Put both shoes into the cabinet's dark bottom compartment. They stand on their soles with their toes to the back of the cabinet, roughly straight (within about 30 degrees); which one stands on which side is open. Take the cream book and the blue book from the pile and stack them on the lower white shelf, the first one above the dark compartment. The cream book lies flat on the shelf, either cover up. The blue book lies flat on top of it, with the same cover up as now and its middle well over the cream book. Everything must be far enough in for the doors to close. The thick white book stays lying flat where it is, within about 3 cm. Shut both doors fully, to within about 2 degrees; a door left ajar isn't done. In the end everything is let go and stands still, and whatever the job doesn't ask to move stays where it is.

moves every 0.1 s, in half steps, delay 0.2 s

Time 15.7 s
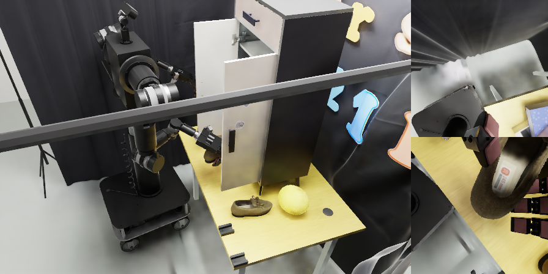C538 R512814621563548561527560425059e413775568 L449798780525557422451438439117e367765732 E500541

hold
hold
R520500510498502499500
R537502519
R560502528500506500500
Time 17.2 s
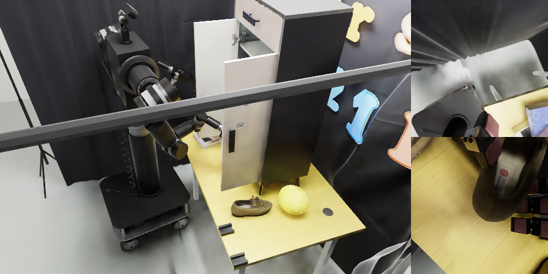C538 R550817638570548553520558421059e445775595 L449798780525557422451438439117e367765732 E500541

hold
hold
hold
R498498504500502500531
R499498506500502500531
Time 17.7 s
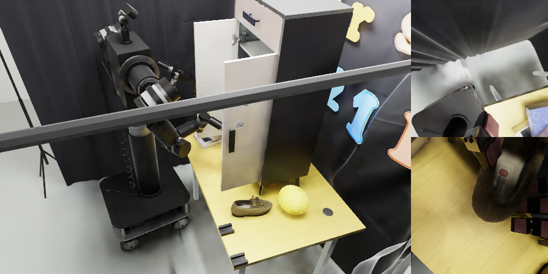C538 R554818639570548553520558421059e449775597 L449798780525557422451438439117e367765732 E500541

R498496508500500500507
R498496508
R500498504
hold
hold
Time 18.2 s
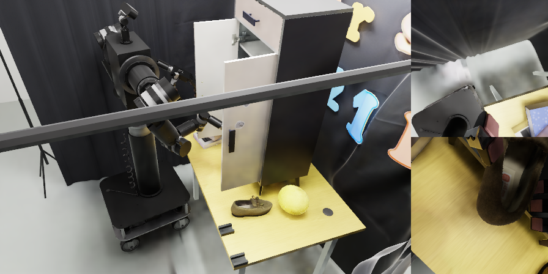C538 R553818641570548552519558421089e449774598 L449798780525557422451438439117e367765732 E500541

hold
R480498483500500500522
R459496466500500500522
R438496446499500502506
R421492432
R414496431501492498500
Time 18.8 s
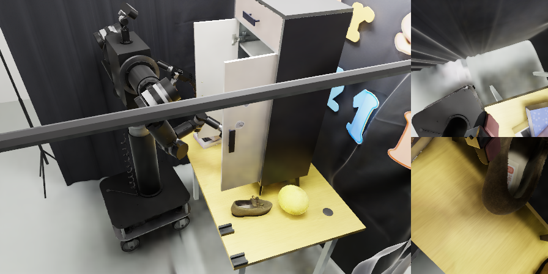C538 R547817636570548553520558421111e443776593 L448798780526557422451438439117e367765732 E500541

R414502432499484497500
R411510437496464495500
R412516445496446491500
R415520446496440491500
R418520450493438492500e481436298
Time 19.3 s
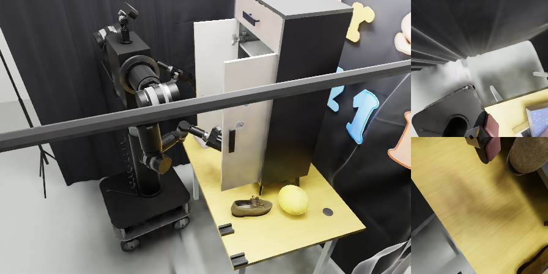C538 R524816620558546567539556427112e423776562 L448798780526557422451438438117e366765732 E500541

R419520451492438489500e510418311
R419522451492436489500
R447520463493436492500
R475516478493436492500
R516508504495452493500
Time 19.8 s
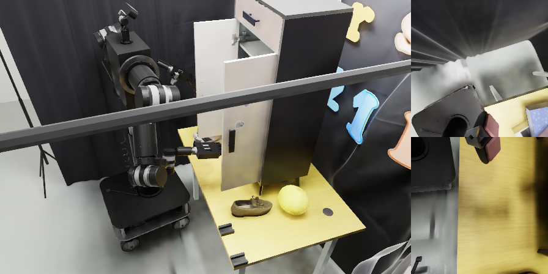C538 R502821609514544589579549463112e424758512 L449798780525557422451438439117e367765732 E500541

R547502526495470497500
R549498541498486499500
R543498547
R539498551
R537498551
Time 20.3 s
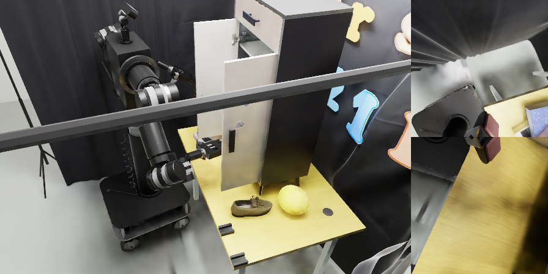C538 R508823615487547587588546489111e446753502 L449798780525557422451438439117e367765732 E500541

R538498549
R538498549
R539498551
R539498551
R537496550
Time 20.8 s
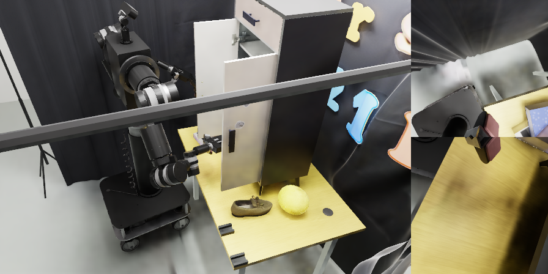C538 R518823628487547587588546489111e447764515 L449798780525557422451438439117e367765732 E500541

R537496550
R536498552
R536498552
R520498531e490518546
R504496509e484506519
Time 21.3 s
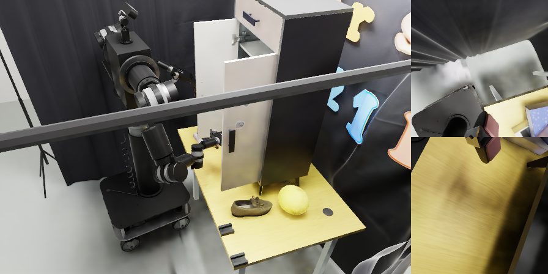C538 R529823641487547587588546488111e447772532 L449798780525557422451438439117e367765732 E500541

R500500500
hold
hold
R475496478500500500506
R451492459500500500506
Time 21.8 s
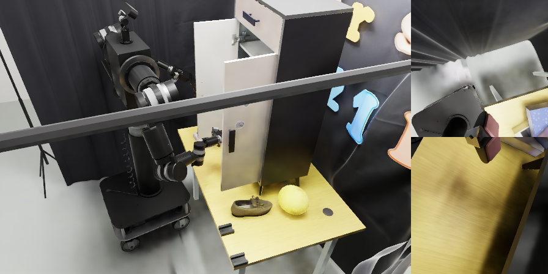C538 R531822644486546588588546489111e446774536 L449798780525557422451438439117e367765732 E500541

R429504433499502497500
R409516414498504495500
R408538409493504492500
R409552414497508494500
R413554412497508494500
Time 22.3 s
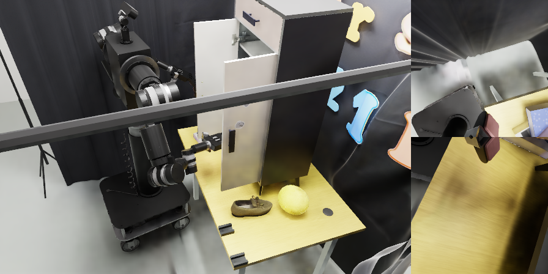C538 R513824629490546588589545487117e442765517 L448798780526557422451438438117e366765732 E500541

R417556409496508495500
R422554407497510496500
R424554404498510495500
R432552397499508497500
R438550393501508498500
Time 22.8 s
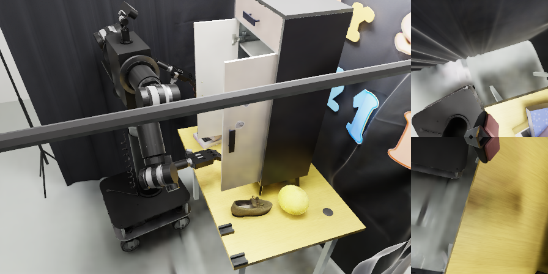C538 R491838605501547588589539478117e434754504 L448798780526557422451438438117e366765732 E500541

R453548387501510498500
R462546383500510500500
R481540377502510501500e475484492
R496536374504508502500e480488494
R509526396501506503500
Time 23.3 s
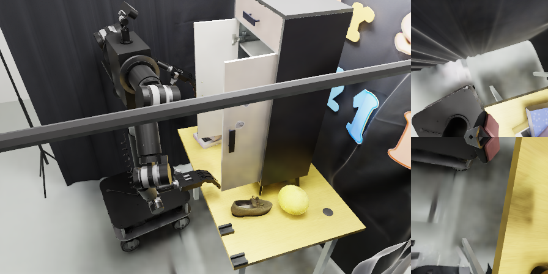C538 R478850574511544589587539470117e428749500 L448798780526557422451438438117e366765732 E500541

R517516423501504503500
R510506463
R502502492
hold
hold
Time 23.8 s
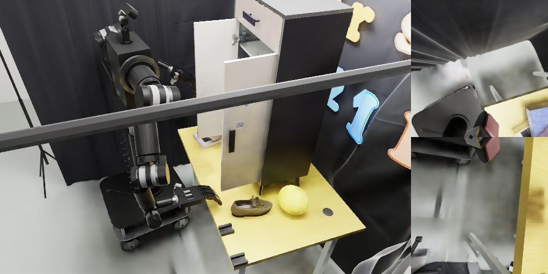C538 R480855553514542589585542467117e427748499 L449798780525557422451438439117e367765732 E500541

R518510505
R535520511498502499500
R553524519
R568524521
R569514520
R564506519
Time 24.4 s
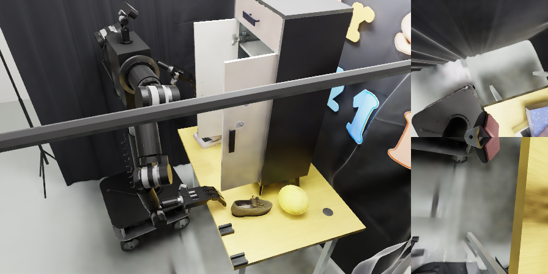C538 R488860556515543589584541466117e430751501 L449798780525557422451438439117e367765732 E500541

R539502491
R513498462
R502500456e493490492
R500500457e489492494
R503500456
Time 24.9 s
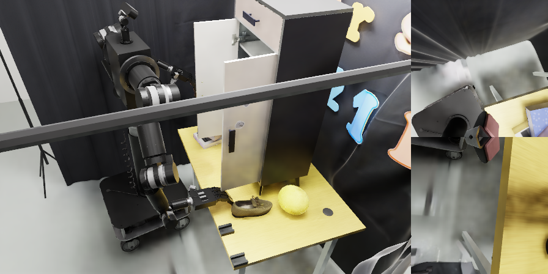C538 R500861554515543589585541467117e436753502 L448798780526557422451438438117e367765732 E500541

R504500457
R505500464
R505502473
R483494484
R463484494
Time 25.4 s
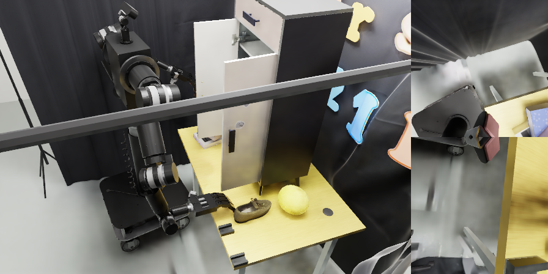C538 R500861544515543589585541466117e435751501 L448798780526557422451438438117e366765732 E500541

R448464482502508496500
R442444465504516493500
R486430441507534488500
R535420424510548481500
R566426438510548489500
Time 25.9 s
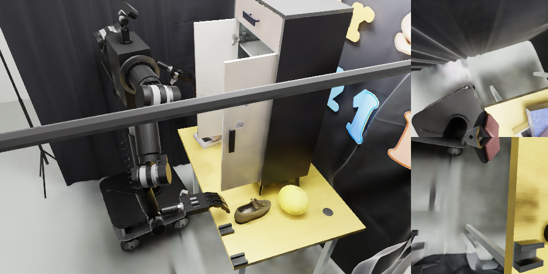C538 R491851537526540588583537458117e428745497 L448798780526557422451438438117e366765732 E500541

R589434454507546499500
R609442477505540507500
R618456498507534517500
R625466514507528522500
R627474524505524525500e520532522
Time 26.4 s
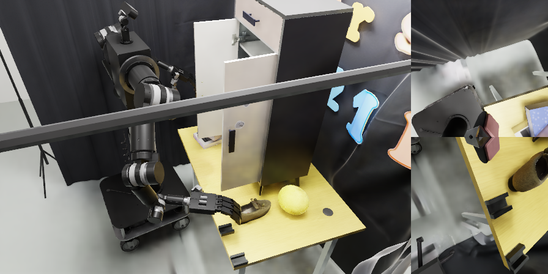C538 R513834523563536569557539428117e422740494 L449798780525557422451438439117e367765732 E500541

R629480534507522526500e526560545
R628486541509520527500
R604490542509512522500
R581492539510508516500
R544494520505504507500
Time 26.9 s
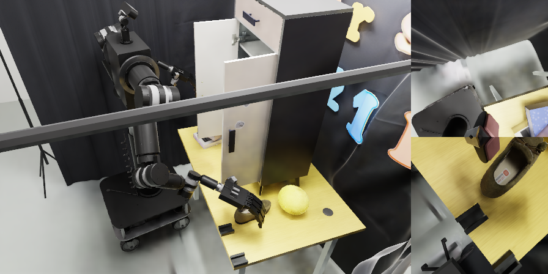C538 R546830529563553557529552419117e431751502 L449798780525557422451438439117e367765732 E500541

R513494509
hold
hold
hold
R493516505499500502488
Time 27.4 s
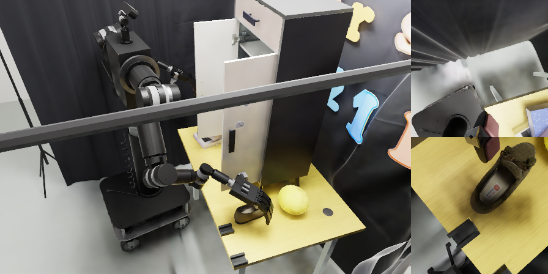C538 R555829534562554557525556421117e440756508 L448798780526557422452438438117e366765732 E500541

R485534510501498503488
R486548509
R489558503
R494556503
R497554501
R500552500
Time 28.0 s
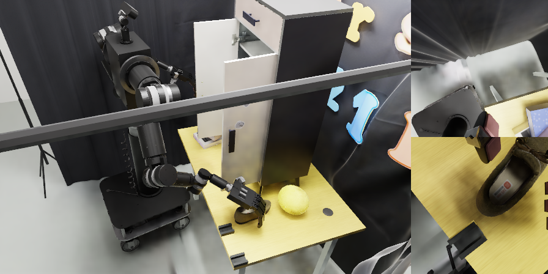C538 R552841536561554558525556421105e439759512 L448798780526557422452438438117e366765732 E500541

R500552500
R500528500
R498506499
hold
hold
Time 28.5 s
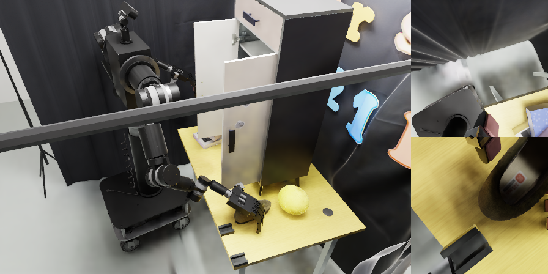C538 R552851536561554558525556421105e441763516 L448798780526557422452438438117e366765732 E500541

R500500500500498500460
R500500500500498500460
R501500498500500500493
R500500500500500500494
hold
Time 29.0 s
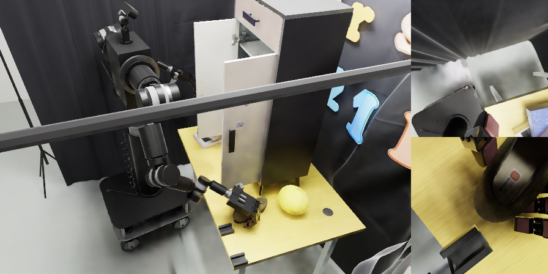C538 R552852536560554558525556421064e441763515 L448798780526557422452438438117e366765732 E500541

hold
hold
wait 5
R495478497
R490456493
R462444478502498501500
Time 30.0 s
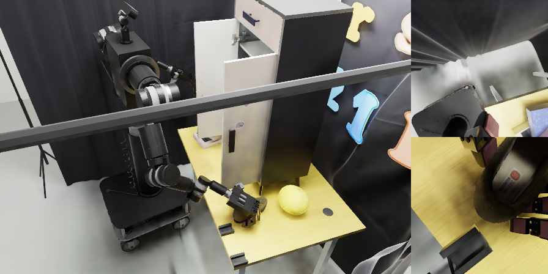C538 R552851536560555559526556421060e440761514 L448798780526557422452438438117e366765732 E500541

R434440466502496505500
R406470455502494510500
R388496450503492511500
R379504455499492511500
R377504463497492510500e436430467
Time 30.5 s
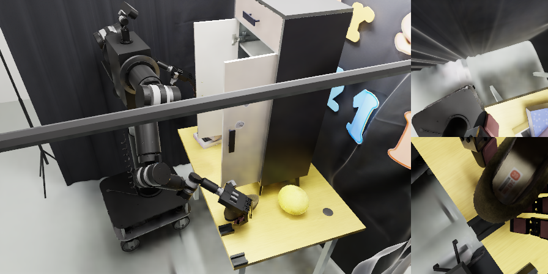C538 R536839529555556562526559424060e430748501 L448798780526557422452438438117e366765732 E500541

R374502481494494511500e431444484
R372502498493498510500
R386500537493502505500
R396498565487504502500
R422496594488506498500
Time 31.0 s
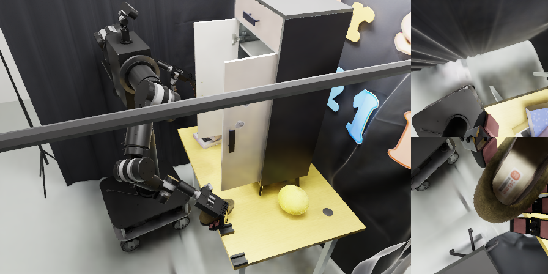C538 R502840525548563562524558422060e412733496 L448798780526557422451438439117e367765732 E500541

R444494615487508495500
R467492625488510494500e433580630
R480490629488512492500e446578643
R498482627492512489500
R513478628497510489500
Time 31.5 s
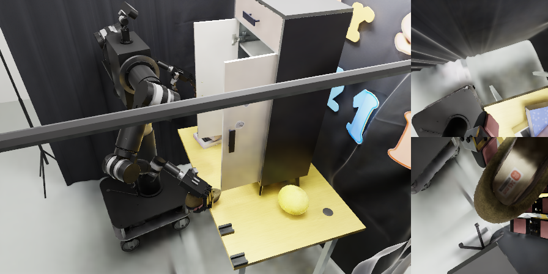C538 R485838551554570548520544413060e394747520 L449798780525557422451438439117e367765732 E500541

R534470618502508487500
R551462611506506488500
R568454595513504488500
R582450585518502487500
R591446567521502486500e533528555
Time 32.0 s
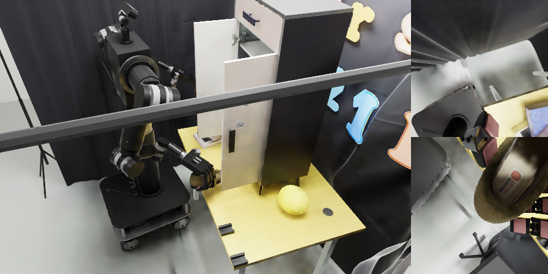C538 R493829583565563543518542411060e393763549 L449798780525557422451438439117e367765732 E500541

R598444555524500488500e536524548
R580456537519500489500
R564464524516500490500
R532482512509500496500
R506496501
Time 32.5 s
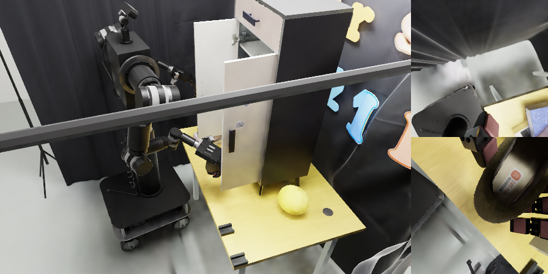C538 R516816598571546553523556420060e402770561 L449798780525557422451438439117e367765732 E500541

hold
hold
R519500512499500502500
R538502522
R562502536497500501500
R576504545
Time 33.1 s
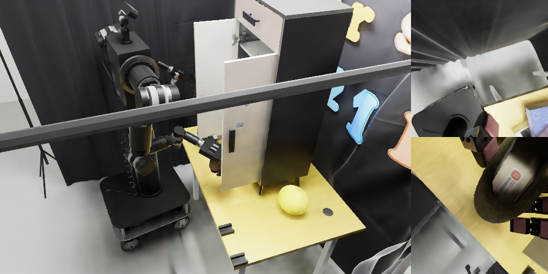C538 R521815600571545554523557421060e408772565 L449798780525557422451438439117e367765732 E500541

R580502550497500501500
R581502548
R581502548497500501500
R579502547495500502500e575500565
R573506542e567496554
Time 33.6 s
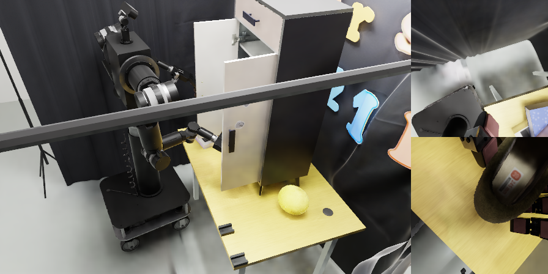C538 R542817612570548552523554419060e426777580 L449798780525557422451438439117e367765732 E500541

R564510537499500502500
R551512528
R540514523
R521508511
R505500503
